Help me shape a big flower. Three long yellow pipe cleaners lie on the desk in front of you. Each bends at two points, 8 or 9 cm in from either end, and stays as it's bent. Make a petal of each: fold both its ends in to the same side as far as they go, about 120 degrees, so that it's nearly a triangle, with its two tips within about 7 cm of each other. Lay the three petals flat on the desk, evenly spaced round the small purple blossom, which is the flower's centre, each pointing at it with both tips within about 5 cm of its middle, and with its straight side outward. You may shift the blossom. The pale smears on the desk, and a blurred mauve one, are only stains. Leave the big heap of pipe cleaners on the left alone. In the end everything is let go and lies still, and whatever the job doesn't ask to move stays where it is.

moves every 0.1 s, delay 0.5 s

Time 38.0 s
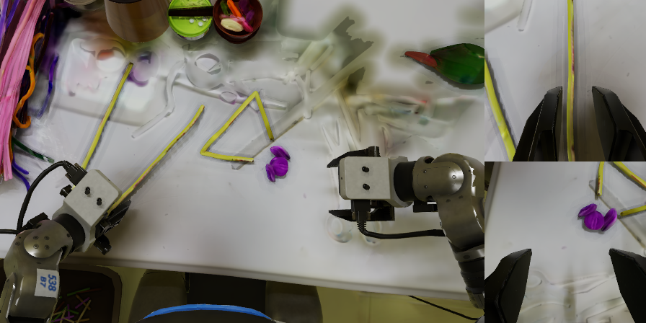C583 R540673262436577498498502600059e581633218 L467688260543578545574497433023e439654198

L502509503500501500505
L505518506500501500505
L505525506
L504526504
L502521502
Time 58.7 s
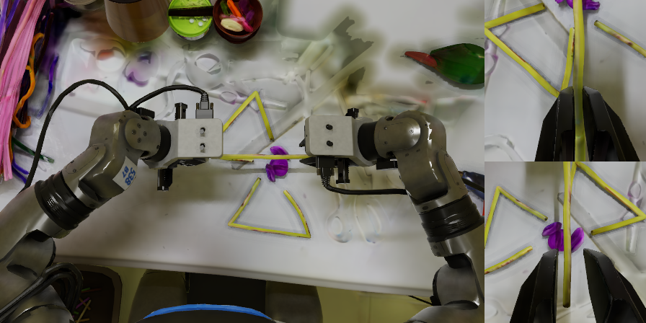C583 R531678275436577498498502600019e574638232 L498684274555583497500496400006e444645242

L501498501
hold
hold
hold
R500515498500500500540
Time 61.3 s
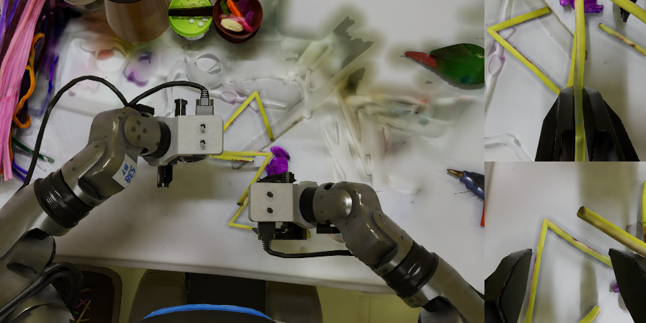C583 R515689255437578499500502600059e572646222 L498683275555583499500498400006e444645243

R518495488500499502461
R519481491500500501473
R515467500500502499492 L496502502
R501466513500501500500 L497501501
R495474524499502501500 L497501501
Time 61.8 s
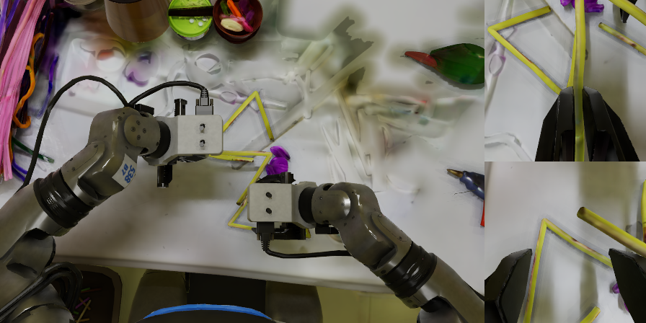C583 R515689255437578499499501600053e572646222 L498683275555583498500498400006e444645243

R490488535498503501500 L498501501
R491498539496504501500
R491505541496503500500
R492507540496503500500
R497514531497503499500
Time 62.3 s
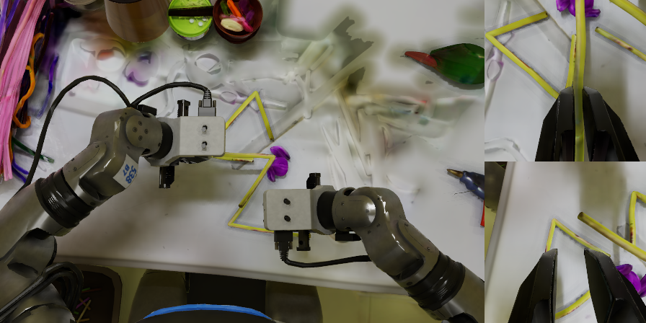C583 R517679255435576499497498600020e576641221 L499683275556583498499498400006e445645243

R502521521498503498500
R506522511499503498500
R506519507500502498500
R506511505
R506507504500502498500
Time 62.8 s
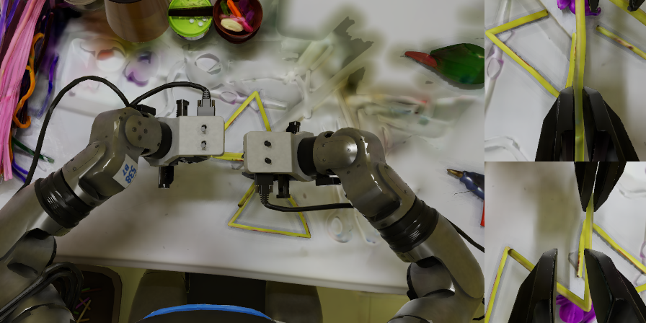C583 R510676271431572498497500600020e568644235 L499683275556583498500498400006e445645243

R506503504500502498500
R505502503500503498500
R505501503500503498500
R505501503
R504500503
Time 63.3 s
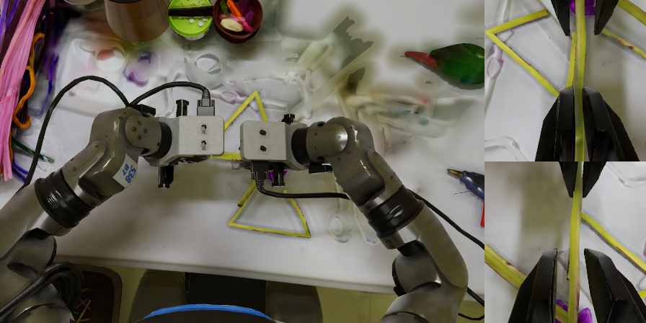C583 R510683274431572497497501600020e565645236 L499683275556583498500497400006e445645243

R503500503
R503500502
R501500501
hold
hold
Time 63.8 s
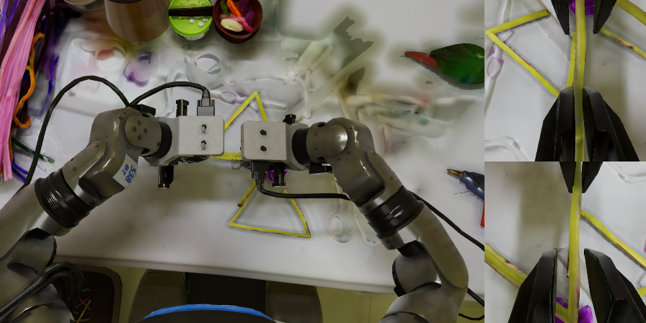C583 R510684274432573498498501600020e565645236 L499683275556583498500498400006e445645243

hold
hold
R500500500500499500480
R500500499500499500480
R500500499500499501491
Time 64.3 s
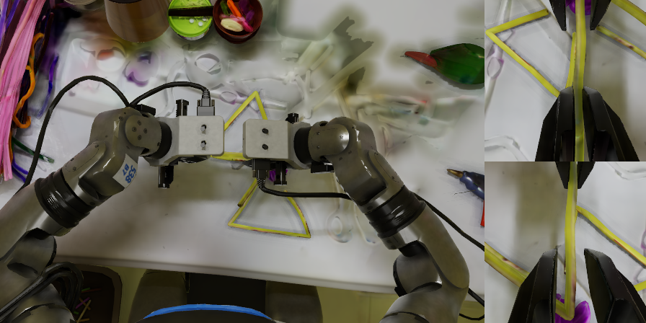C583 R511684275432574499500501600020e565645236 L499683275556583498500498400006e445645243

R500500500500500500494
R500500500500500500495
R500500500500500500495
hold
L500500500500500499540
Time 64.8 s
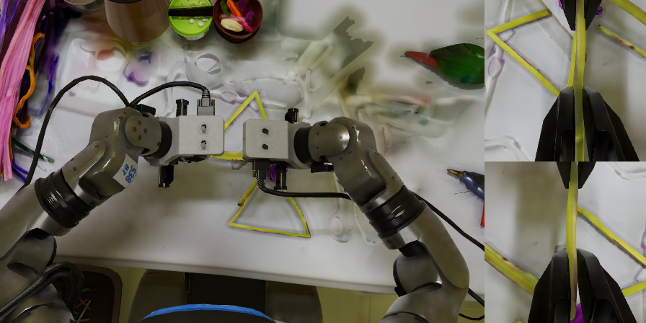C583 R511684275432574499500501600006e565645236 L499683275556583498500498400006e445645243

L500500500500500499540
L500500500500500499540
L499501499500500500526
L499501499500500500513
L499500500500500500505
hold
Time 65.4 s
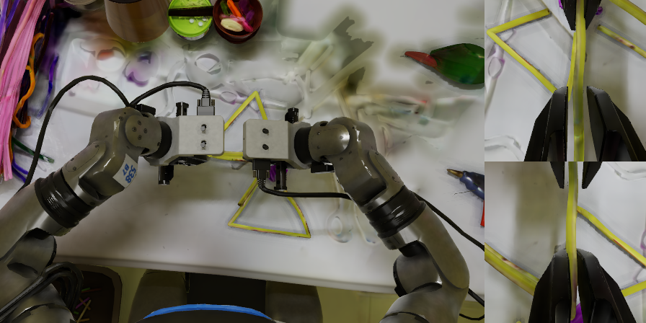C583 R511684275432573499499501600006e565645236 L499683275556583498500498400024e445645243

hold
hold
L486503499
L472505498
L458507494
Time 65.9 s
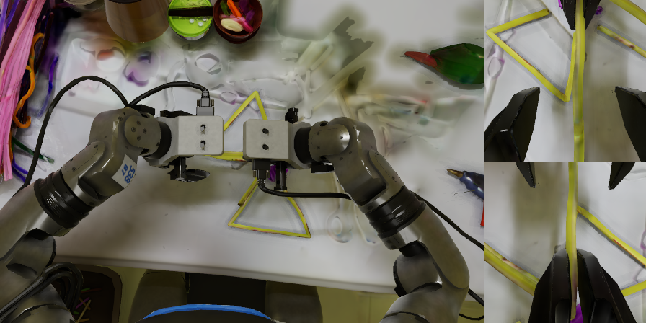C583 R511684275432573499499501600006e565645236 L498683275556583498500498400060e444645242

L456506492
L467503475
L482499460
L508496452
L526494455502501498500
L542495468
L547498477
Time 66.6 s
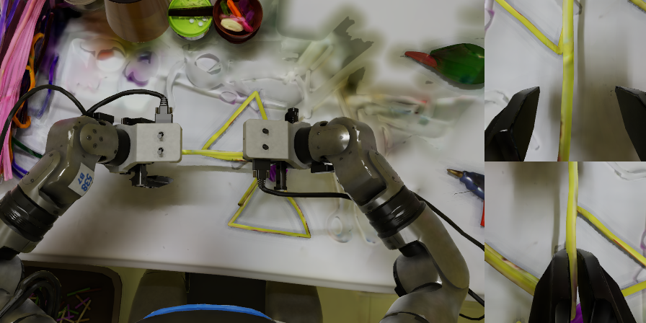C583 R511684275432573499499501600006e565645236 L483687272555584498501497400060e436643235

L540503489
L527508496498500503500
L513513499498500503500
L508515499
R496498498 L506510498
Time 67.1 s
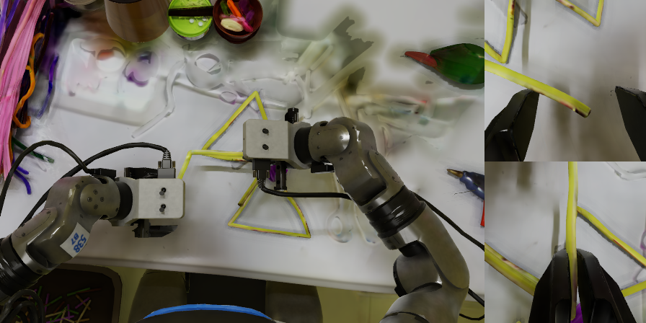C583 R511684275432573499499501600006e565645236 L492685255558581499500499400060e432644226

R496498498 L505505497
R496498498 L505501497
R497498498 L505500497
R498499498 L505500497
R498499499 L505500497
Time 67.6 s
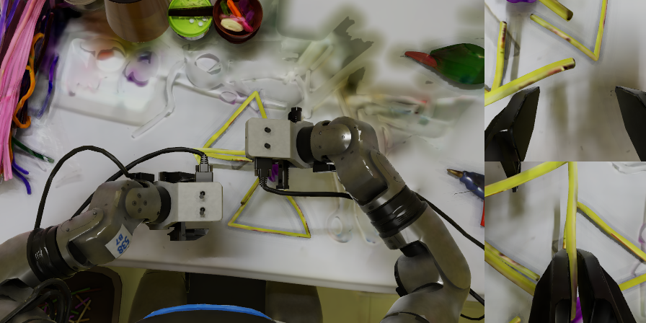C583 R512685275433575500501500600006e565645236 L498689255554584499501498400060e439649231

R498499499 L504500497
R498499499 L504499497
R498499499 L494497493
R498499499 L484494489
L472483502501497495500
R505502502 L464476517500493493500
R518503504500512498495 L462471529501490492500
R529504505500521498495 L464471532501490491500
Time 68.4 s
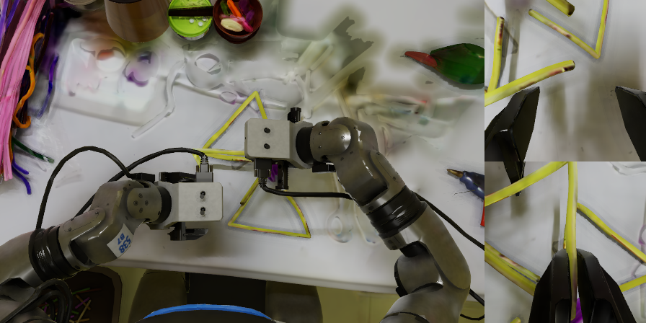C583 R512684275433574500500500600006e565645236 L498689255554584499501498400060e438649230

R543502507501533499495 L470475528501491492500
R550499510503539499495 L473479524501492494500
R556498511504544499495 L479485517500494496500
R557496512504544498495 L482490512499495498500
R558497512504544497495 L489495506499496499500
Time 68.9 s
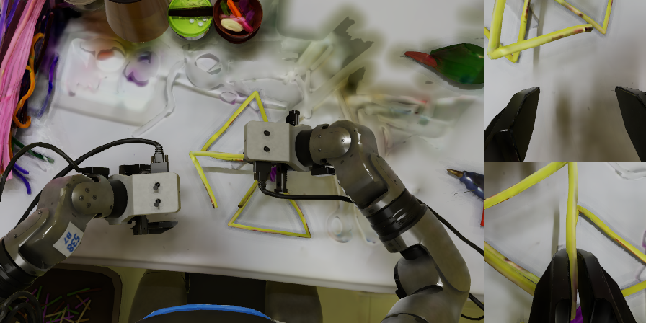C583 R514685274432573504509502600006e567646232 L484681260562578505509499400060e430642223

R558498510503544497495 L492498503499497500500
R552501508502539497495 L495499501
R547503505501533497495 L495500501
R532510502500521497495 L496500501
R519516499500511498495 L496500501
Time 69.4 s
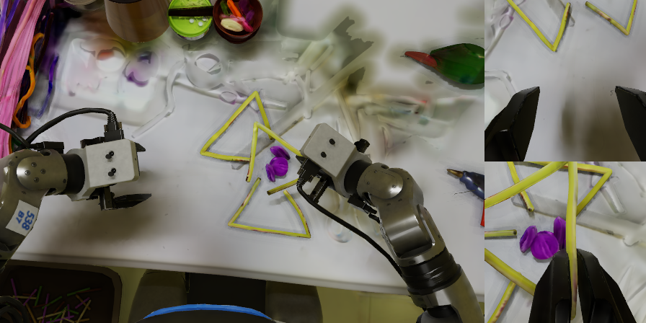C583 R534686276446574541560500580006e572648217 L477675267567574510516499401060e428638222

R510514498499504498495 L497500500
R507509498499502497495 L498500500
R504505497
R504504497
R503504497
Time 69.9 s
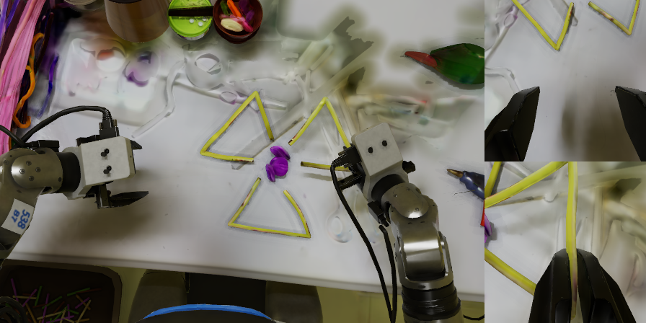C583 R551688279472573563590498543006e568652209 L476674267567574511517499401060e428638221

R503504497
R502503497
R502502498
hold
hold
